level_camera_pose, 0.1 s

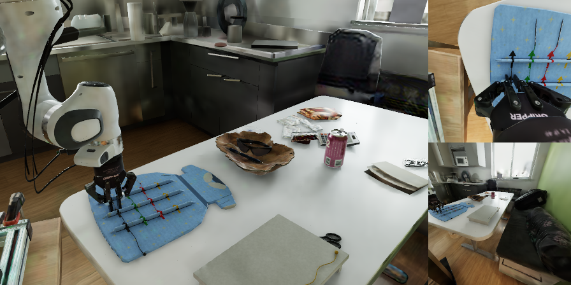R -273 552 735, 0 100 0, 85 0 52, 20. Camera 572, 0 44 90, 100 0 0
R432638434500600500585500552020

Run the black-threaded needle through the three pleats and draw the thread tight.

hold
